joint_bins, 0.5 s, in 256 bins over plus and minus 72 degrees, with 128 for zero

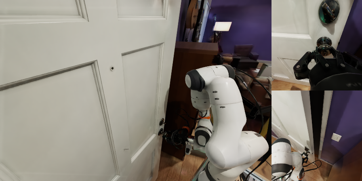R joints -24 34 -15 -163 126 87 -8, 379 -59 -184, 92 29 -25, 30 -95 0, 53. Camera 20 498 609, 68 -53 -51, -63 -78 -3

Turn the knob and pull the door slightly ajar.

128 128 128 128 128 128 128 57
